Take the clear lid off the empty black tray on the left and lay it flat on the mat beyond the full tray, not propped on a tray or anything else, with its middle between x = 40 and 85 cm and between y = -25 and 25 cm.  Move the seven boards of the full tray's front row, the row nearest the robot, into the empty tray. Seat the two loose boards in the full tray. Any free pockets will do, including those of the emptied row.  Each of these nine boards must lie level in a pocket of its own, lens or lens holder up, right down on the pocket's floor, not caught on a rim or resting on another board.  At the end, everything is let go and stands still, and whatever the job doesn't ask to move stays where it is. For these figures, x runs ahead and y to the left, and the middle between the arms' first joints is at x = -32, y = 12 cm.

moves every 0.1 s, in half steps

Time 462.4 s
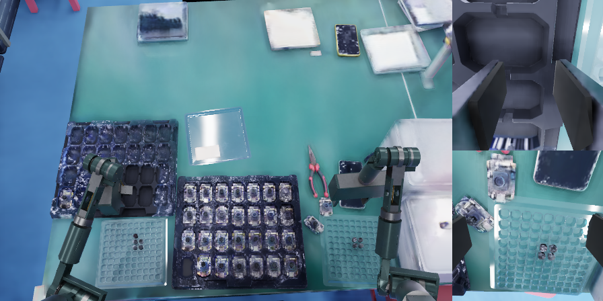C563 R592781353500600499600500508080e605763291 L416799361501600502505502400031e397762284

L672506425504504496500e532520472
L669504411502504494500e532518472
L656500400500502494500e533514474
L644496394498504492500e533514474
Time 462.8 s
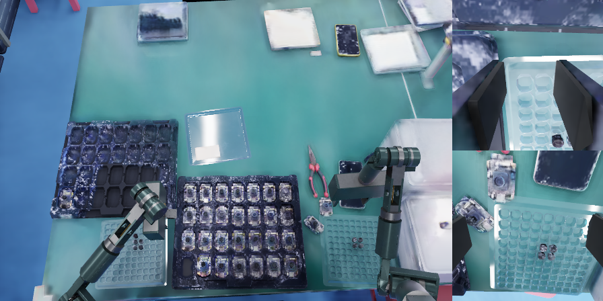C563 R592781353500600499600500508080e605763291 L455799340506600504504504400031e404766278

L632492389499504490500e532512474
L614490392499504490500e527510475
L591490405496502492500e523508479
L571490418496502492500e519506483
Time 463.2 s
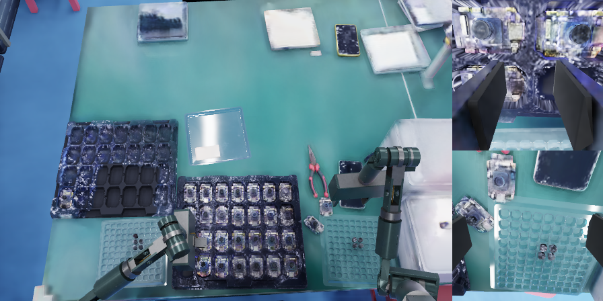C563 R592781353500600499600500508080e605763291 L478797319512599502503502400031e410768274

L551490439498502494500e515504487
L528494463e508502492
L511496487e504500496
hold
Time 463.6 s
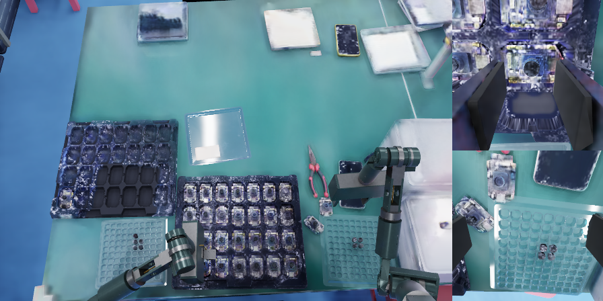C563 R592781353500600499600500508080e605763291 L483796312514599501502501400031e411769272

hold
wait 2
L500512500
L500524500
L500518498
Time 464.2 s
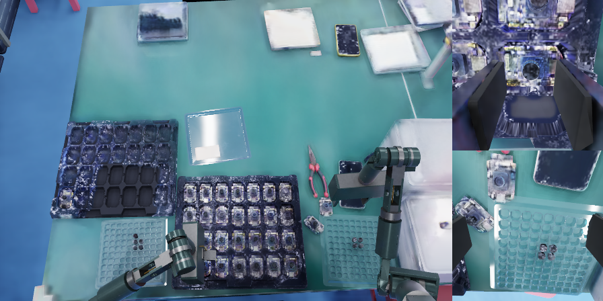C563 R592781353500600499600500508080e605763291 L483798311514599501503500400031e411769271

L498516498
L498520500
L498524500
L500524500e501508482
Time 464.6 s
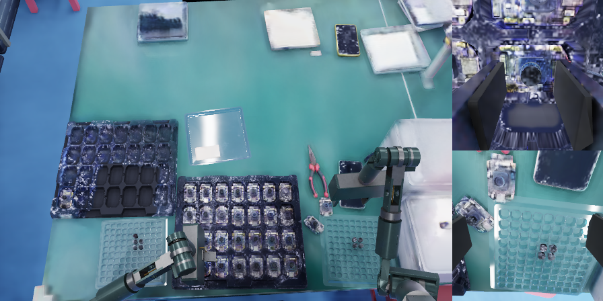C563 R592781353500600499600500508080e605763291 L483803311514599501502501400031e409770270

L500514498e507506482
L502508496
L502504500500500500478
L500500500500500500478
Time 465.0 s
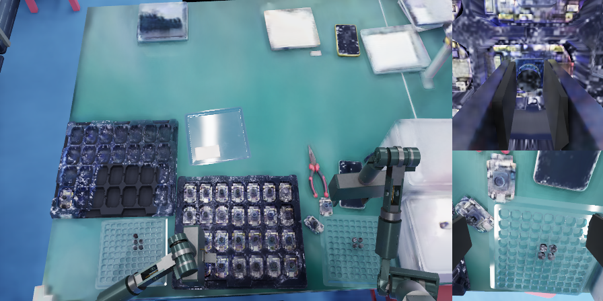C563 R592781353500600499600500508080e605763291 L483805311514599501502501400016e410771268

L500500500500500500492
L500500500500500500494
L500500500500500500494
L500500500500500500494
L500488500500500500504
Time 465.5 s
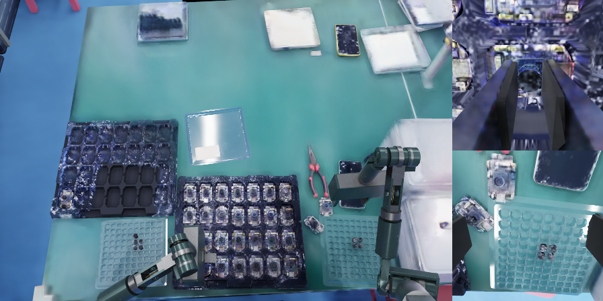C563 R592781353500600499600500508080e605763291 L483804311514599501502500400015e410771268

L498476502
L500480502502500500490
L502480500
L502474496498500500504
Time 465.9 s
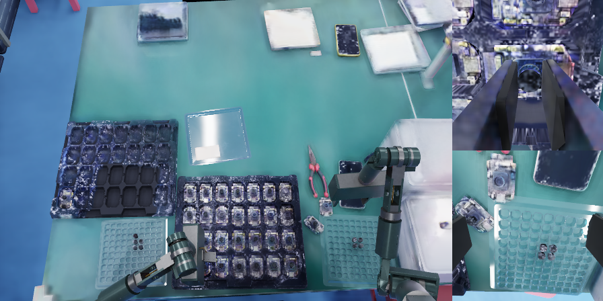C563 R592781353500600499600500508080e605763291 L483801311514599501502501400015e411770268

L502480498
L502482500500500500490
L500476500
L502482500500500498504
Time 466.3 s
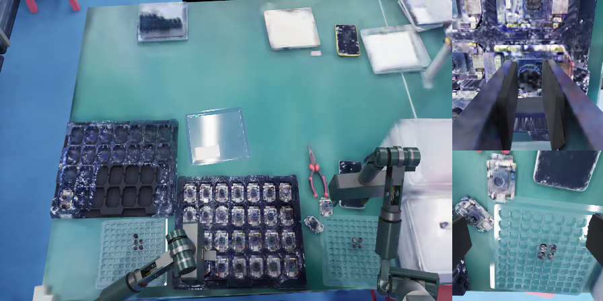C563 R592781353500600499600500508080e605763291 L483796311514599501502501400015e414769270

L502482502
L500474500500500500490
L500480500
L500494502500500500504
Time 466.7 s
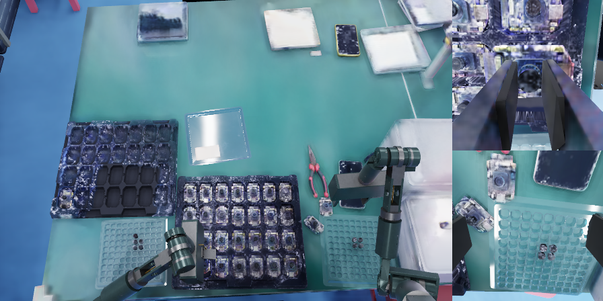C563 R592781353500600499600500508080e605763291 L483792311514599501502501400015e415768271

hold
L500500500500500500490
hold
L500500500500500500504
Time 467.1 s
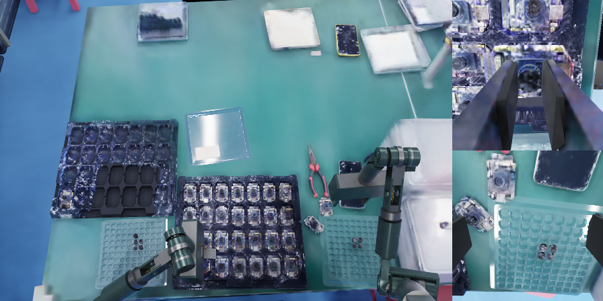C563 R592781353500600499600500508080e605763291 L484791311515599501502501400015e415768271

L496502506e498500502
L483504525502500502490e496498504
L465506550504498504490e491496510
L448508571504498504504e487494515
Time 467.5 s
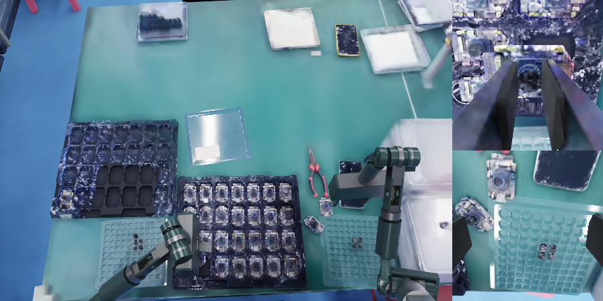C563 R592781353500600499600500508080e605763291 L480792316513599502502501400015e415768272

L429510588504498506500e483494519
L408510601504496508500e481490523
L394508604502496508500e479490525
L376506605502496506500e476488527
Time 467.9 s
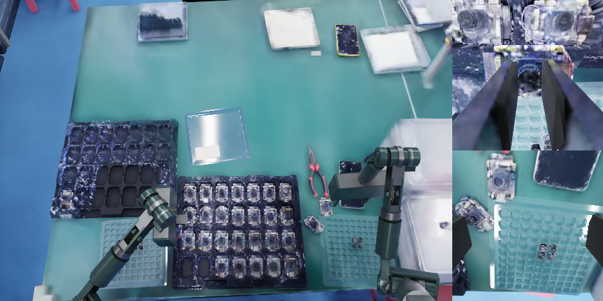C563 R592781353500600499600500508080e605763291 L458794340507600504503504400015e410766278

L364504603502496506500e477488525
L353504594e478486527
L349502580498498502500e476484527
L348502564e478484527
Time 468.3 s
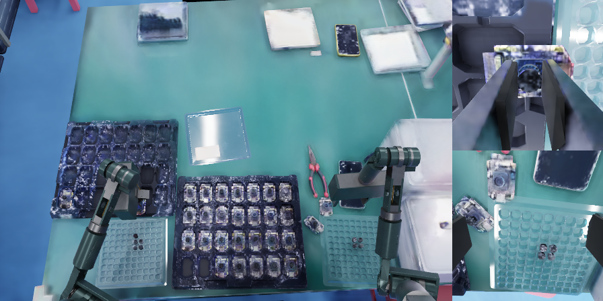C563 R592781353500600499600500508080e605763291 L426796358505600504504503400015e405763283

L351502552498498498500e481484525
L360504536496498496500e483482523
L375506523496498496500e485484521
L387506514498500494500e487484519
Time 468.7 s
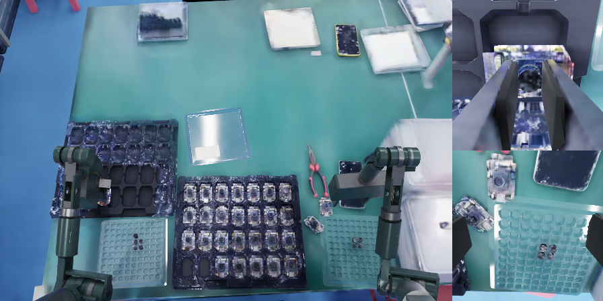C563 R592781353500600499600500508080e605763291 L398797365508600501504501400015e401759287

L406506505498500492500e489486515
L422506500498500492500e491488514
L442506497500502494500e493490510
L460504496500500494500e496494506
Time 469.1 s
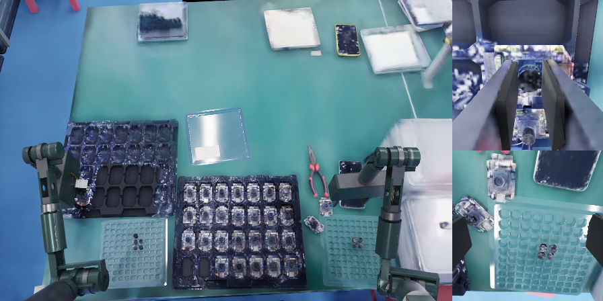C563 R592781353500600499600500508080e605763291 L383798365513599501503500400015e400757290

L476502497e498496504
L490500499e500498502
hold
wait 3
L498506502500500502500
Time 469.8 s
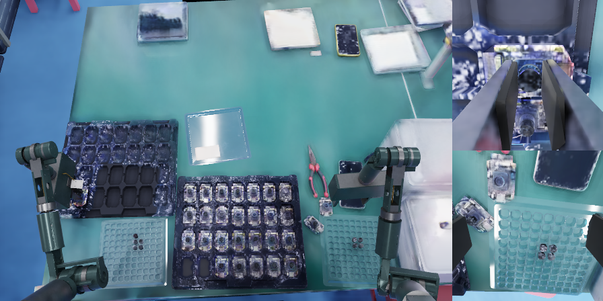C563 R592781353500600499600500508080e605763291 L380798365514599501503500400015e399757290

L496512502
L498518500
L500520500e477512487
L500520498e473512484
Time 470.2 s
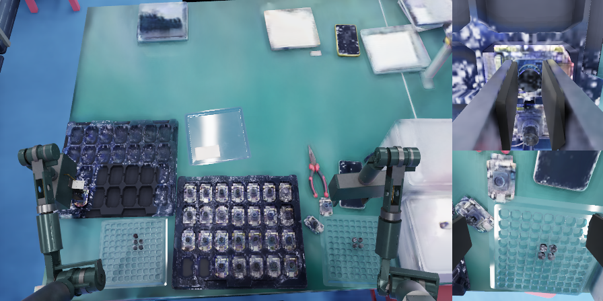C563 R592781353500600499600500508080e605763291 L380802366514599501503501400015e397758289

L496518498
L500512500
L500506498
L500506498e482506491
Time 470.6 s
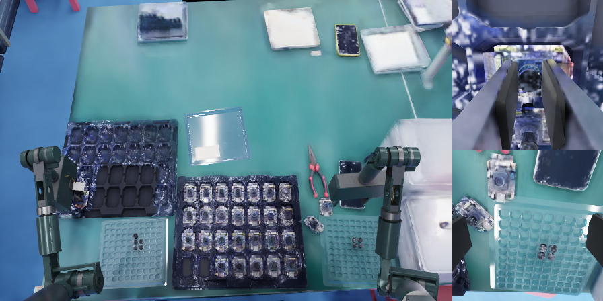C563 R592781353500600499600500508080e605763291 L380804365513599501503500400015e396759288

L500504500500500502517e482506493
L498502500500500502517
L500500500500500500505
hold
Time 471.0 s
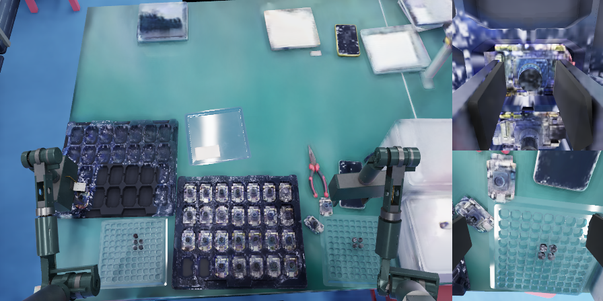C563 R592781353500600499600500508080e605763291 L380805365513599501503500400031e394759287

hold
hold
L500488500
L500476500
L500478500
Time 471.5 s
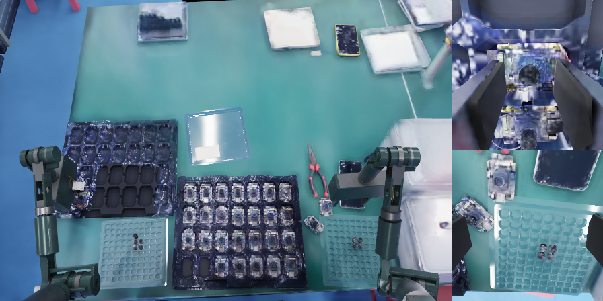C563 R592781353500600499600500508080e605763291 L380802365513599501503501400031e393759288

L500478500
L500474502e484496505
L500482502e480498501
L496494500
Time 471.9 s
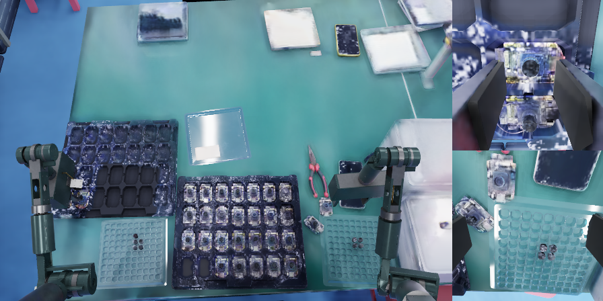C563 R592781353500600499600500508080e605763291 L380798365513599501503501400031e391758288

hold
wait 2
L506500502e500500500
L522500505e502502498
L542500506502500504500e506504496
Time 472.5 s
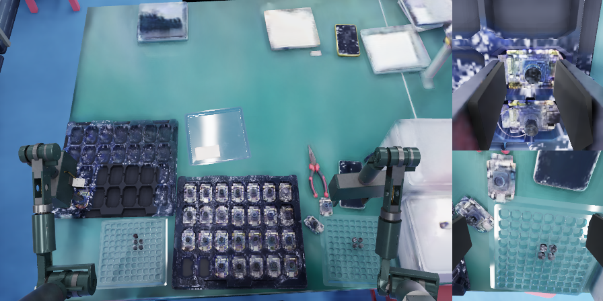C563 R592781353500600499600500508080e605763291 L382797366512599501504501400031e391758288

L564500508e510506495
L588500509502500504500e512506495
L608500504504500504500e516508493
L626502495504502504500e519510489
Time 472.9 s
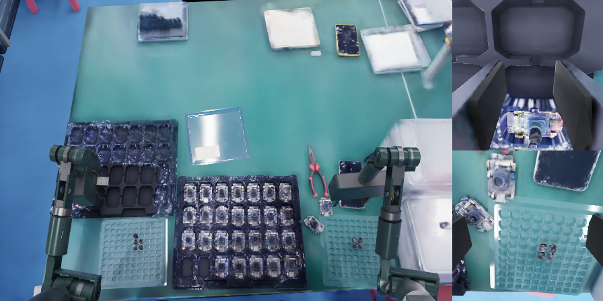C563 R592781353500600499600500508080e605763291 L402797367508600503505503400031e394760287

L641504486504502502500e521510491
L654504472e525510489
L665504455502504498500e527510487
L670502439504504494500e527512483
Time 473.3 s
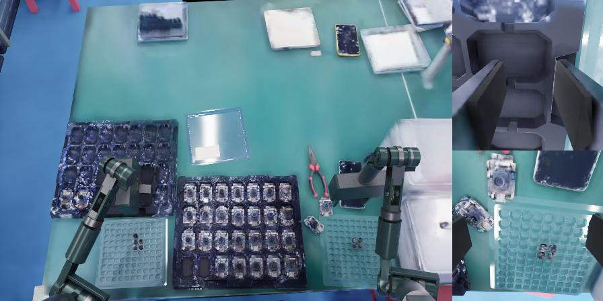C563 R592781353500600499600500508080e605763291 L436798360509599506504506400031e400762285

L669502423502502492500e529512484
L667502405500504492500e531510484
L654500394499504490500e531510484
L645496386497506490500e529508484
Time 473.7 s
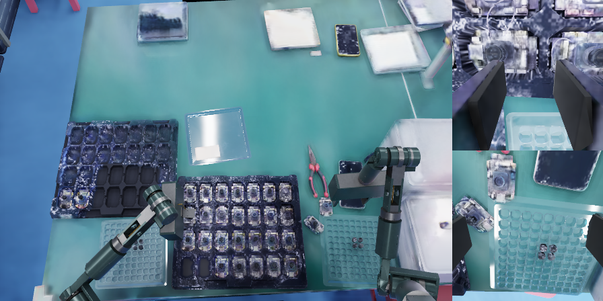C563 R592781353500600499600500508080e605763291 L471798340515599506503506400031e406764281

L625494385495506490500e529506486
L608492388495504490500e525506485
L588494397494504492500e523504487
L567494414496504494500e519504489
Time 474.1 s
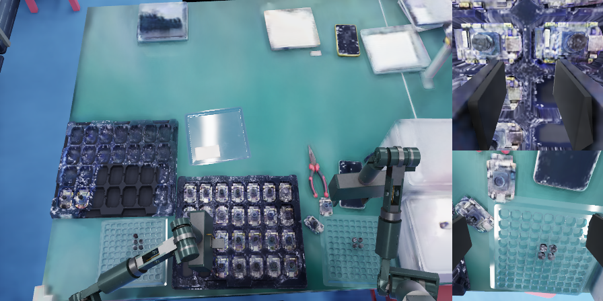C563 R592781353500600499600500508080e605763291 L492797318522597502501502400031e411765279

L546494436496502496500e515502491
L526496461e508502494
L509498486e502500498
L502500496
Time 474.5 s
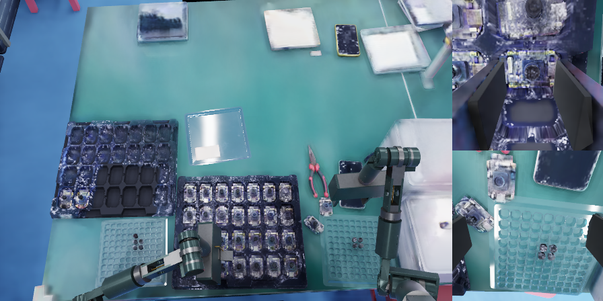C563 R592781353500600499600500508080e605763291 L497796311524597501500501400031e412766278

hold
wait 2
L500512500
L502524502
L500518500
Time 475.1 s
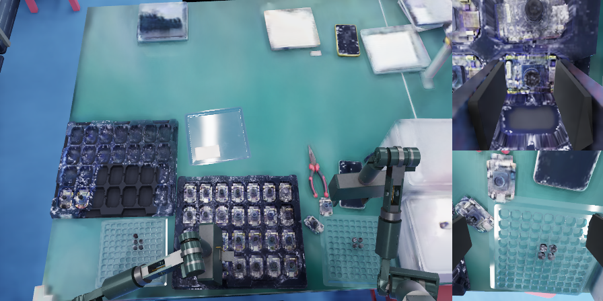C563 R592781353500600499600500508080e605763291 L498798311524597500501500400031e412766277

L500516498e509510476
L502522498e512512471
L502524496
L500524498
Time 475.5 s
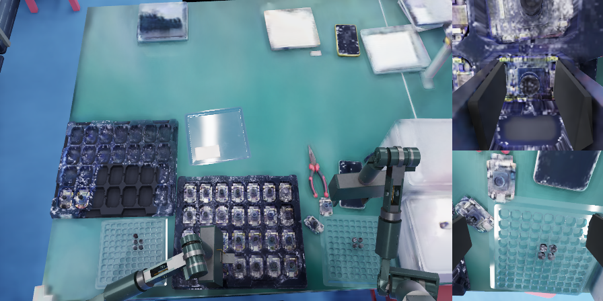C563 R592781353500600499600500508080e605763291 L499802310524597500500500400031e413768273

L500516500
L500510498e509506480
L500504498500500500478e511506483
L502500498500500500478
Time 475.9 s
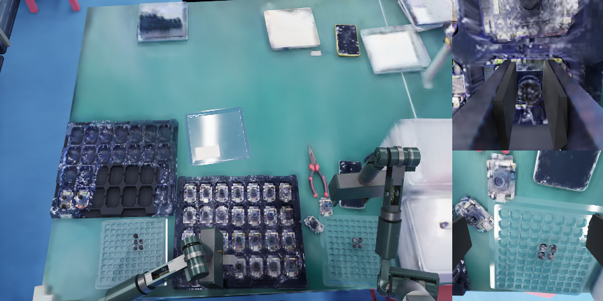C563 R592781353500600499600500508080e605763291 L499805310525597501500500400016e413769270

L500500500500500500492
L500500500500500500495
L500500500500500500495
L500500500500500500495
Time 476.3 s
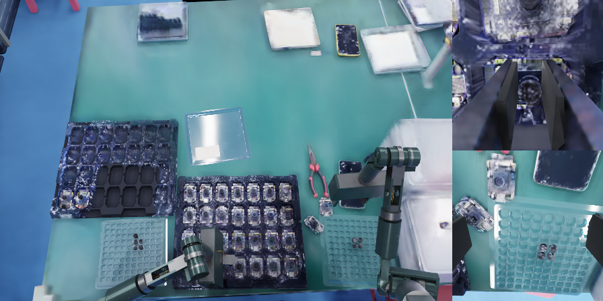C563 R592781353500600499600500508080e605763291 L499805310525597501500501400015e414769270

L498488500500500502504
L496476502
L498480502
L502480498
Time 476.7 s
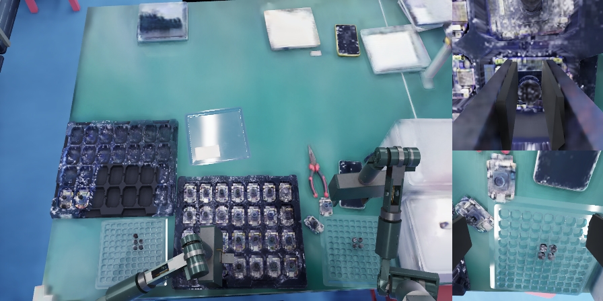C563 R592781353500600499600500508080e605763291 L498801310523597501500501400015e415768271

L502476496
L502482498
L500480500
L500474500e514496501
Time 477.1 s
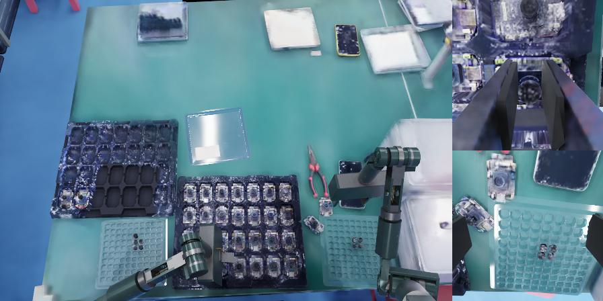C563 R592781353500600499600500508080e605763291 L498797310523597500500500400015e416767272

L502482500
L502480500
L500474500
L502480502
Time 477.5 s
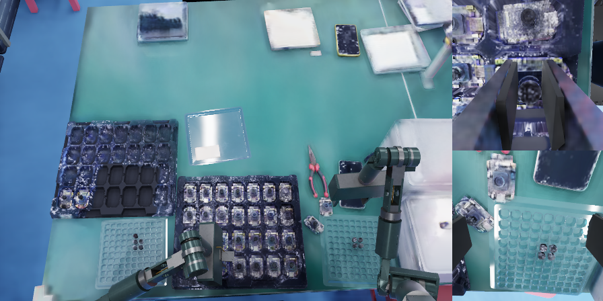C563 R592781353500600499600500508080e605763291 L498792310523597501500501400015e419766273

L502480502
L500476500
L502482500
L500480500e497490520
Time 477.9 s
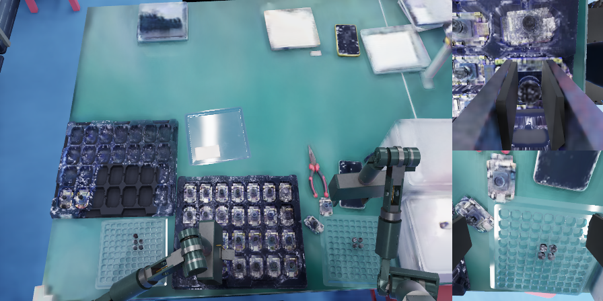C563 R592781353500600499600500508080e605763291 L498788310524597500500500400015e420765274

L500474500e497488526
L500482504
L500494502
hold
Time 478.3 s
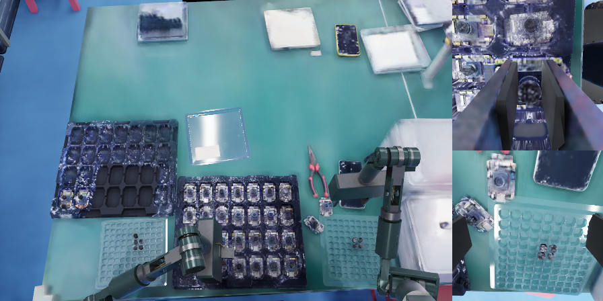C563 R592781353500600499600500508080e605763291 L498785310523597501500501400015e420764277

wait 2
L496502506e498500502
L479508525500500502500e490500503
L455518550500500504500e479500509
L432526570498500506500e469500512
L409530587498500508500e463500514
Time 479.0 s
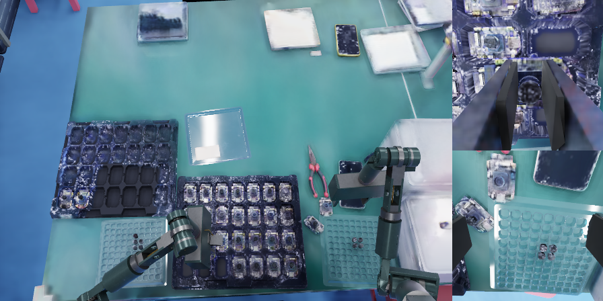C563 R592781353500600499600500508080e605763291 L487789322521598500499500400015e415764279

L388532600498498508500e457498516
L372530601498498506500e451498517
L354526602498498504500e447496517
L338522599498496504500e445494517
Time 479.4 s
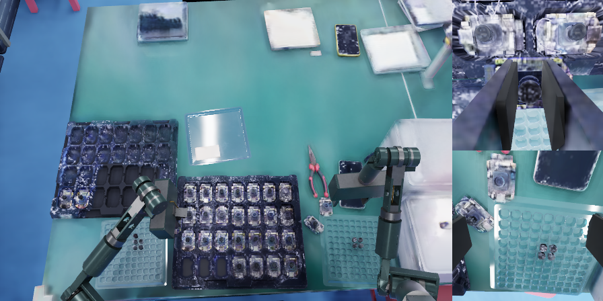C563 R592781353500600499600500508080e605763291 L458795343517599498499498400015e405763282

L335516589e447492515
L329510579498496498500e447490515
L338504563e449488513
L347496552502496496500e453488509
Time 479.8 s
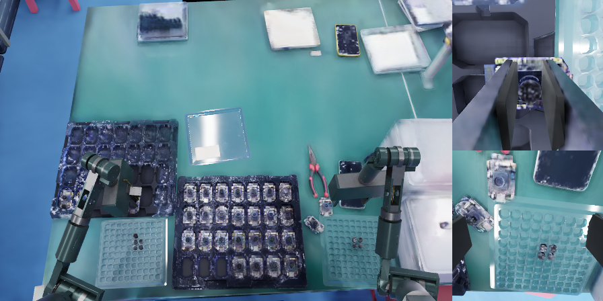C563 R592781353500600499600500508080e605763291 L427797358517598497501497400015e395761285

L360492540504496494500e460490506
L380492529504498494500e466490506
L403492521504498494500e472492504
L429494512504498494500e480494503
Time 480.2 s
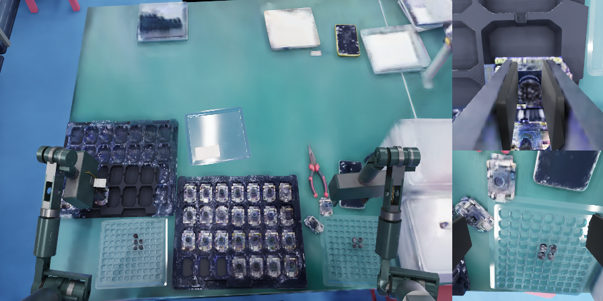C563 R592781353500600499600500508080e605763291 L399796365522598501502500400015e387759287

L458496506e488496501
L484498501e496498502
hold
hold
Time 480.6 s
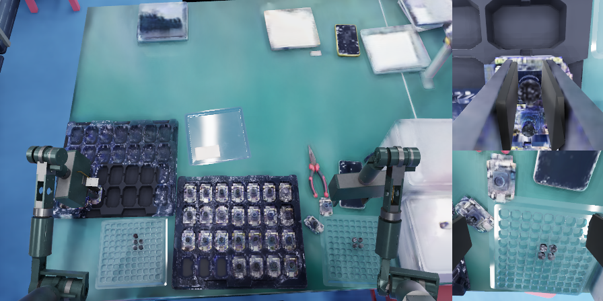C563 R592781353500600499600500508080e605763291 L395795365523597502503501400015e386759287

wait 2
L498512502
L496524504498502500500
L498518502
L498514500
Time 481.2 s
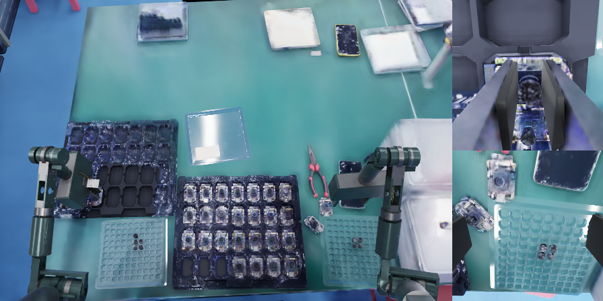C563 R592781353500600499600500508080e605763291 L395799365523597500502500400015e385759286

L498520498
L498516498
L500514500
L500516500
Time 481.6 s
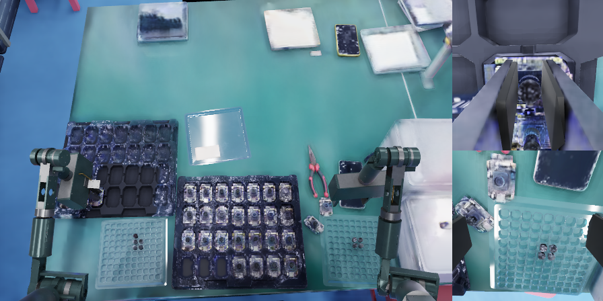C563 R592781353500600499600500508080e605763291 L395802366523597500502500400015e385760286

L500514500
L500510500
L500508498
L500504498500500502517
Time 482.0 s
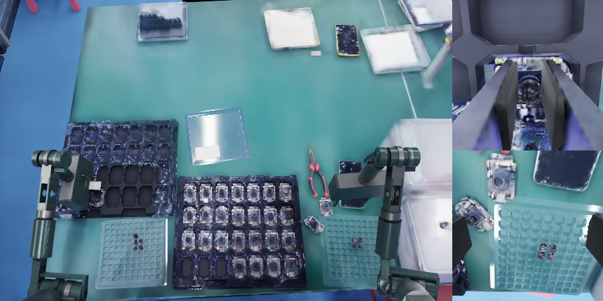C563 R592781353500600499600500508080e605763291 L395804366523597500502500400020e385760285

L498502500500500502517
L500500500500500500505
hold
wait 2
L502488500
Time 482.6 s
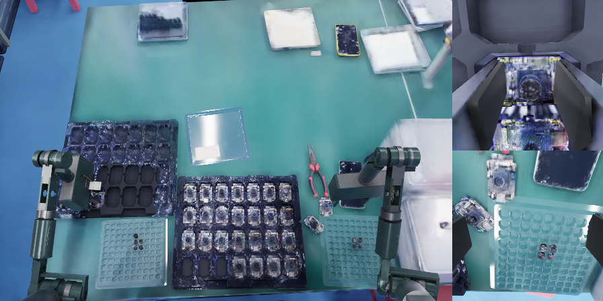C563 R592781353500600499600500508080e605763291 L395804366523597500501500400031e385760285

L502476500500500498500
L502480500
L500478500
L500474500
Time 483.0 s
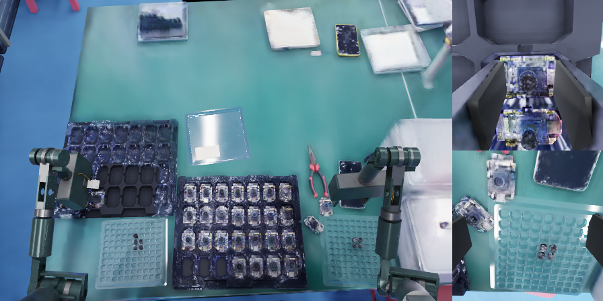C563 R592781353500600499600500508080e605763291 L395800365523597500501500400031e385760286

L500482502
L500492502
hold
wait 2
L516504495e506504496
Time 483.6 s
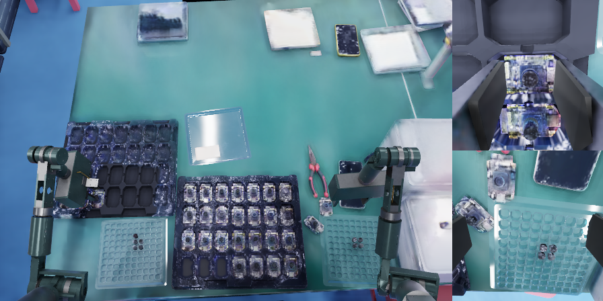C563 R592781353500600499600500508080e605763291 L395797366523597501502500400031e386759286

L557510481498498502500e521514487
L608514464e539524474
L653512444e554532461
L684504424500500498500e565536450
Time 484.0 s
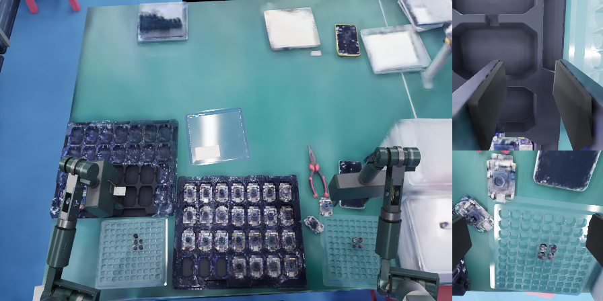C563 R592781353500600499600500508080e605763291 L416799359522598500503500400031e392763282

L697488409502500492500e569534444
L692474398503500484500e567530440
L666464403501498482500e561522445
L629460419501498482500e551514455
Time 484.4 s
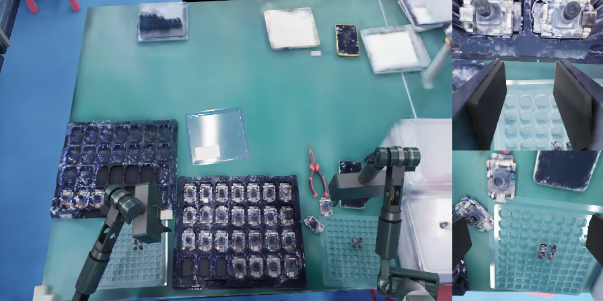C563 R592781353500600499600500508080e605763291 L456794339531595502505501400031e407770270

L575472450501498488500e530508472
L529490480e513502489
L506498496
hold
